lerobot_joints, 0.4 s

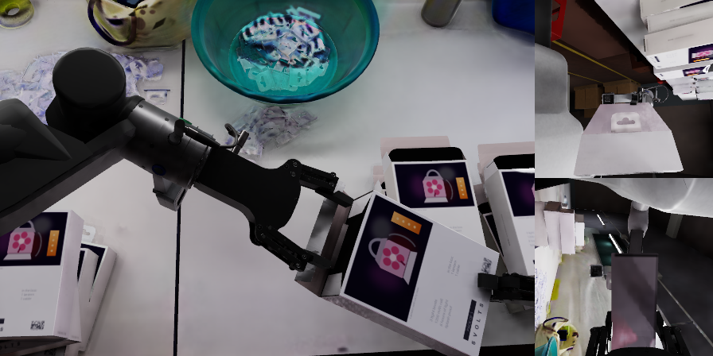R joints -54 64 17 -117 -79 -48 -65, 207 -144 274, 15 95 28, -12 -27 96, 48. L joints -118 58 123 -110 96 7 65, 256 25 350, -41 -87 -29, 90 -43 1, 62. Camera 124 95 803, 38 -3 -92, -5 -100 1
{"right_j1.pos": -54.0, "right_j2.pos": 63.8, "right_j3.pos": 17.4, "right_j4.pos": -117.1, "right_j5.pos": -78.5, "right_j6.pos": -48.3, "right_j7.pos": -65.5, "right_grip.pos": 68, "left_j1.pos": -117.7, "left_j2.pos": 57.7, "left_j3.pos": 123.3, "left_j4.pos": -109.7, "left_j5.pos": 96.1, "left_j6.pos": 6.8, "left_j7.pos": 65.3, "left_grip.pos": 88}

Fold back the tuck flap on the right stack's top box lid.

{"right_j1.pos": -54.0, "right_j2.pos": 63.8, "right_j3.pos": 17.4, "right_j4.pos": -117.1, "right_j5.pos": -78.5, "right_j6.pos": -48.3, "right_j7.pos": -65.4, "right_grip.pos": 8, "left_j1.pos": -116.9, "left_j2.pos": 58.1, "left_j3.pos": 123.7, "left_j4.pos": -109.2, "left_j5.pos": 96.7, "left_j6.pos": 7.9, "left_j7.pos": 66.0, "left_grip.pos": 88}
